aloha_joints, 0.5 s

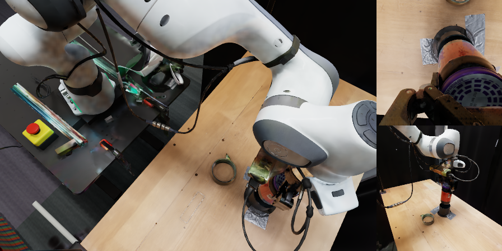R joints 2 31 9 -93 -6 124 3, 675 117 184, 0 0 -100, -16 99 0, 72. Camera 591 -141 795, -30 34 -89, 75 67 0
[0.038, 0.537, 0.162, -1.624, -0.099, 2.156, 0.057, 0.82]

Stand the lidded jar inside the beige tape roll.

[0.033, 0.534, 0.167, -1.641, -0.099, 2.167, 0.050, 0.37]
